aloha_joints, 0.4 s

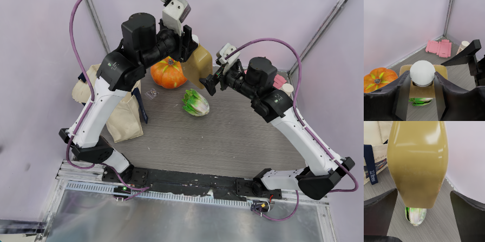R joints 41 74 85 -19 -8 -19, 304 -21 416, 64 76 -14, 76 -58 30, 87. L joints -39 85 123 -42 -1 0, 304 58 532, 77 -63 -8, -63 -78 -1, 37. Camera -196 45 929, 49 3 -87, 9 -100 2
[-0.683, 1.478, 2.149, -0.740, -0.009, 0.008, 0.42, 0.721, 1.293, 1.489, -0.333, -0.145, -0.326, 0.99]

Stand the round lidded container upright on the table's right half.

[-0.679, 1.482, 2.147, -0.690, -0.012, 0.004, 0.00, 0.746, 1.404, 1.561, -0.270, -0.104, -0.353, 1.00]
